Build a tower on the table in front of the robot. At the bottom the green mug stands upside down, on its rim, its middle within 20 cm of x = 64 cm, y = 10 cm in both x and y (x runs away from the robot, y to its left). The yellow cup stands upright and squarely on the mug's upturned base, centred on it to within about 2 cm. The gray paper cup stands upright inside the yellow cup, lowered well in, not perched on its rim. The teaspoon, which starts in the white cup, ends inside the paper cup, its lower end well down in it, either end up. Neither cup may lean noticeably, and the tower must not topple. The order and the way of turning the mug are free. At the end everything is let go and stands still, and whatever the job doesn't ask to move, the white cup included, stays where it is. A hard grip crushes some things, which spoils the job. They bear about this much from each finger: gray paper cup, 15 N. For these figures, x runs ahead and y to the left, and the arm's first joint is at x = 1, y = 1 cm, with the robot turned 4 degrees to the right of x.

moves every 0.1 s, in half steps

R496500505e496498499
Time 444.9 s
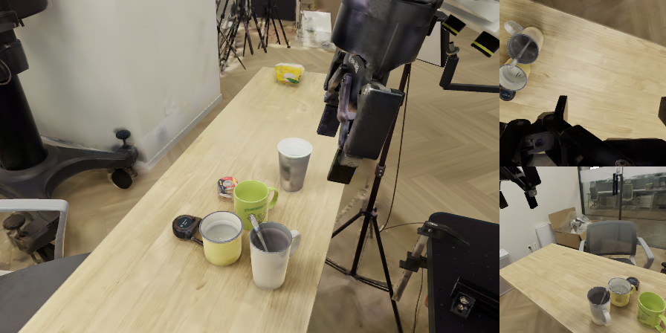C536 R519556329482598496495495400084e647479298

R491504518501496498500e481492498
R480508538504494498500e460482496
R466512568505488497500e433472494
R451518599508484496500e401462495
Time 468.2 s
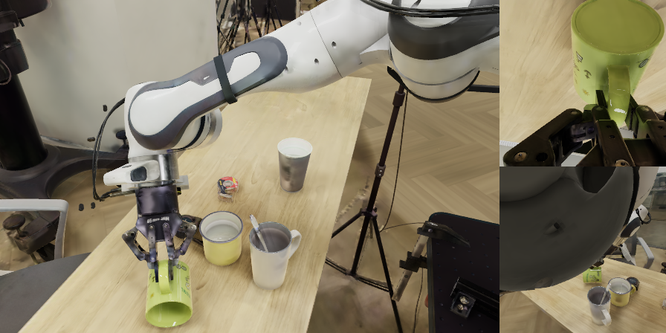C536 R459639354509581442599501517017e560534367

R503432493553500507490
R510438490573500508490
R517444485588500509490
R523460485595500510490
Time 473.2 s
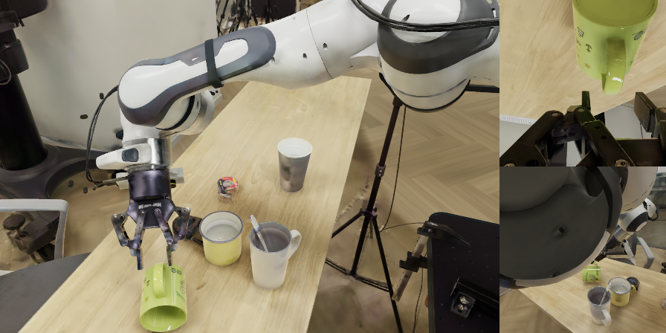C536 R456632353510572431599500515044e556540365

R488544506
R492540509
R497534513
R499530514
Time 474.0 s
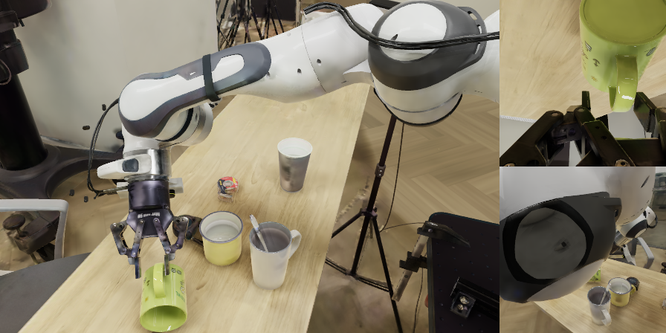C536 R455637353509570429599501514044e554544365

R500518513
R501516511
R499510507
R500506503
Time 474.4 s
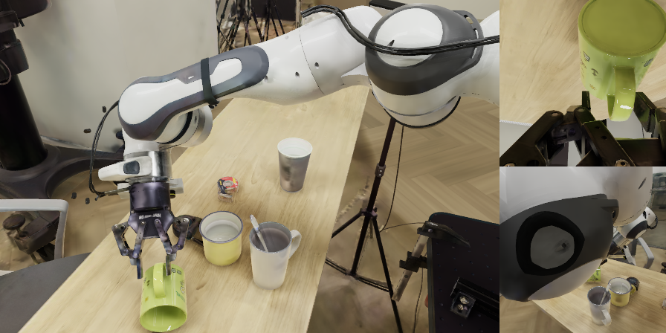C536 R455639354510571431599501515044e554545364

hold
hold
hold
R503500500500498500492
R504500498501498498492
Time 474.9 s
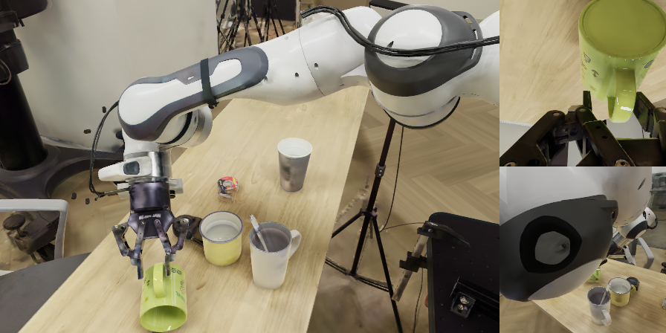C536 R455639354510571431599501515039e553545364

R509504495503498500494
R513506493
R519508489504496498500
R520510488507496498500
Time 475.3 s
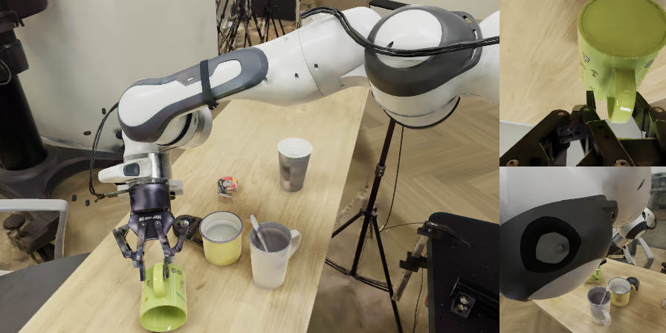C536 R456639354510571431599501516036e553545364

R522508489507496498500
R519506492508498499500
R515502497507498501500
R514498499507500501500
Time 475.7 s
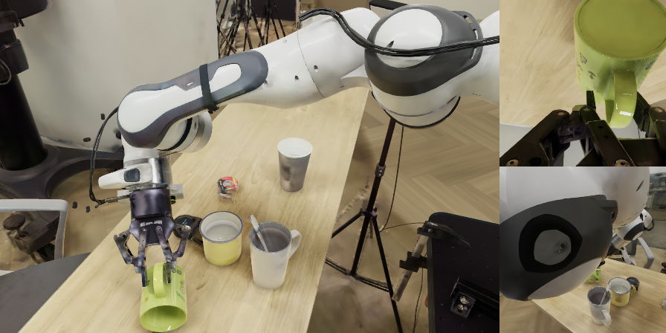C536 R456641352512572431599500517036e553545364

R514496501506500499464
R513496503506500499464
R513496503506500499467
R516498500506500499476
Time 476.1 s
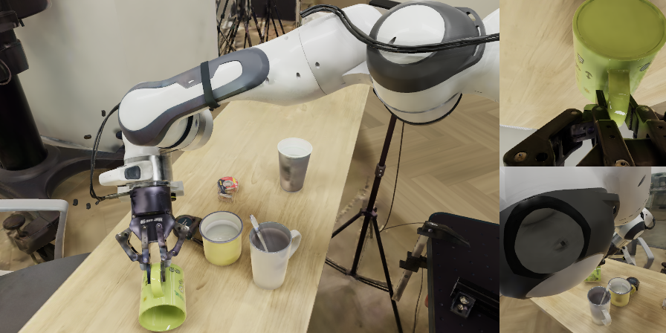C536 R456640354510573433599501516017e554544364

R515500491503498497483
R514500483500498497483
R509500482498498496483
R503500484
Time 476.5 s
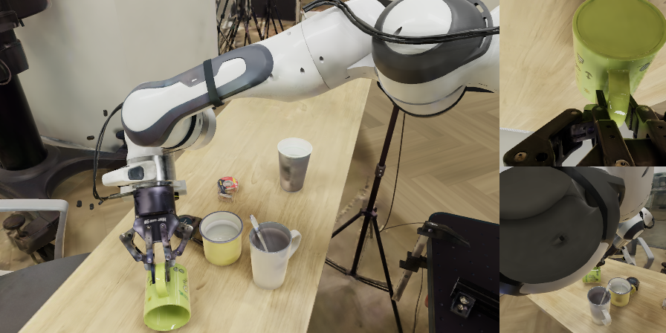C536 R458640353512574433598500517017e555542365

R499500492
R495500496
R496500499
R496492499
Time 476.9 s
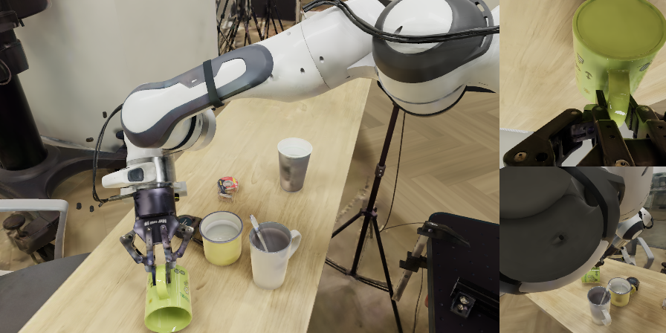C536 R459640352512574433599499517017e555541365

R496484499
R495468496506500502490
R497454495515500504490
R499444492533500506490
R508438491549500509490
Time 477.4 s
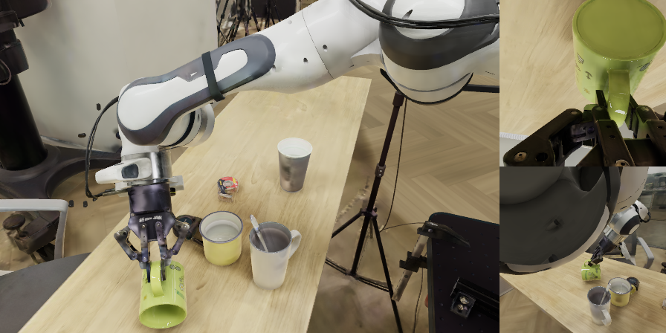C536 R456637352510579440599500516017e556534364

R516446487568498511490
R527452483581498511490
R535468482588498512490
R538480485594498511490
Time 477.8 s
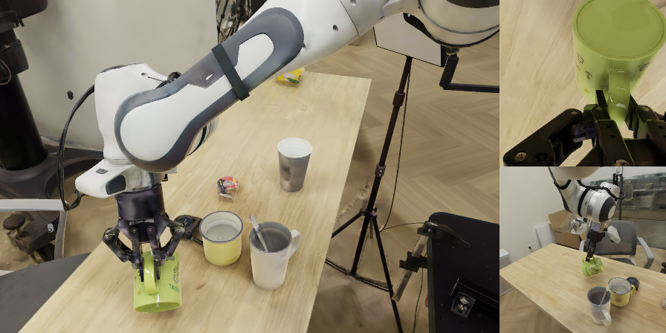C536 R456632349504596473599500516017e559514356

R536494488597498514490
R529500490596498515490
R519510489596498518490
R510518488593498519490
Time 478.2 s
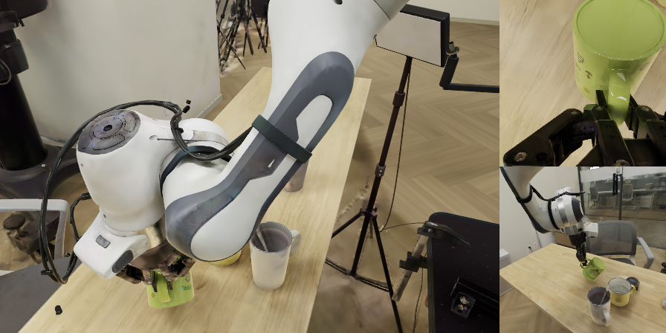C536 R461636348500598522599497516017e555501337

R500530484590498522490
R491540482588498522490
R487548487579498520490
R481554492571498517490
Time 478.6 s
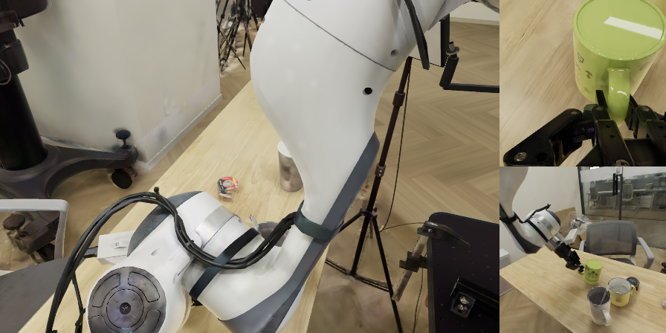C536 R465643344492580560599498516017e548502320

R474554497552498512490
R465548505538498510490
R458534510524498509490
R456522513515498507490
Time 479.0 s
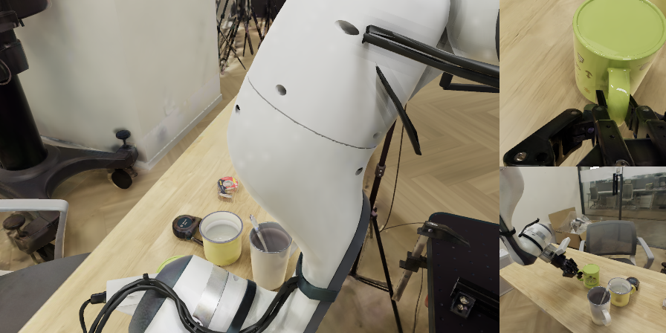C536 R467651343490569572599498516017e542509312

R457508512512498504490
R460500509510498503490
R462498503510498503490
R466498501510498503490
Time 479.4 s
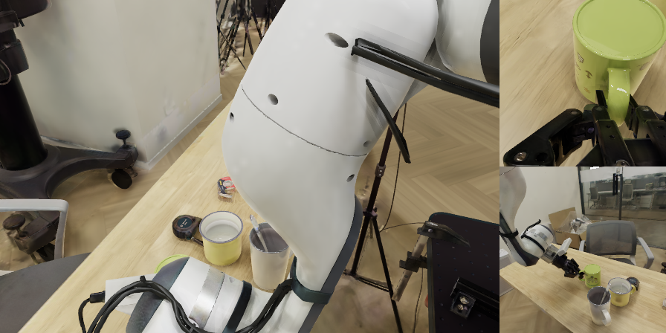C536 R466651345490568572599499515017e541511312

R467498499510496503490
R470500499509496502490
R471500497507498503490
R480502496
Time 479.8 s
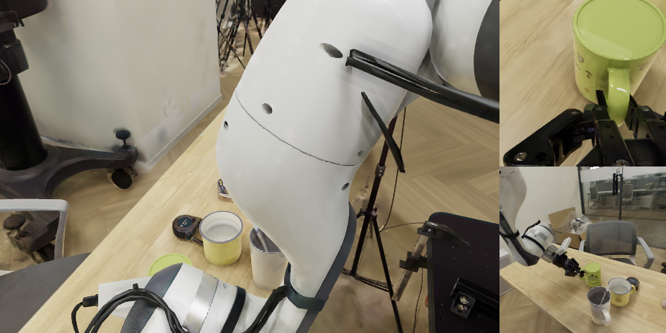C536 R463651345489566574599499516017e540512312

R487502497
R496502499
hold
R503498503
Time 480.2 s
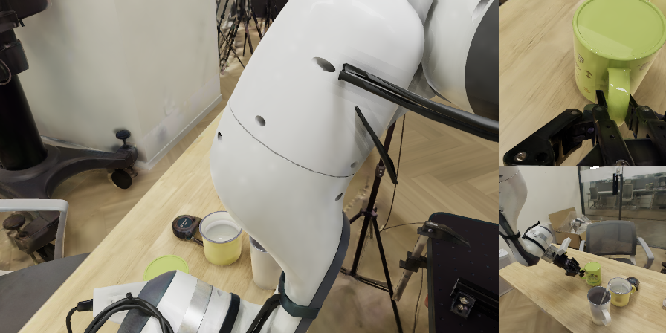C536 R461652344488565575599500516017e539514311

R504496501
R504496501
R504496501
R504496501
R504496501
R504496501
R503496500
R503496500
R503496497
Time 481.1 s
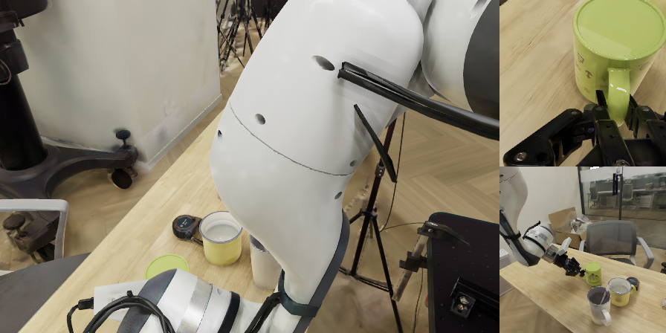C536 R461652345488565575599500516017e539514311

R503496497
R504498498
R506498499
R506500499
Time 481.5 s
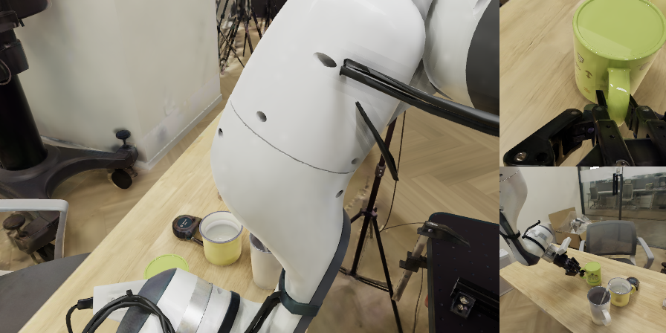C536 R461651344488565575599500516017e539514311

R504500501
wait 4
R498504499
R498508499
R498514499
R498518499
R497522500
R496524499
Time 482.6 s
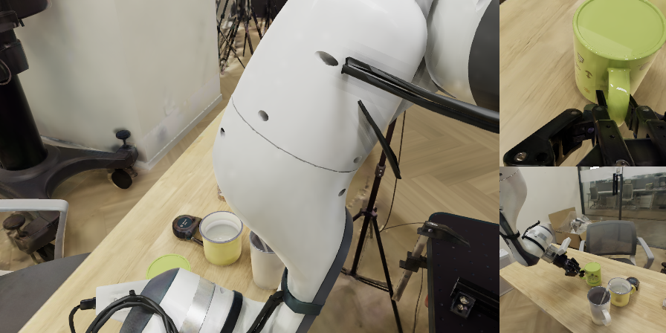C536 R462651345488565575599499516017e539513311

R496524499
R496522499
R493520499499500502528
R493518499499500502528
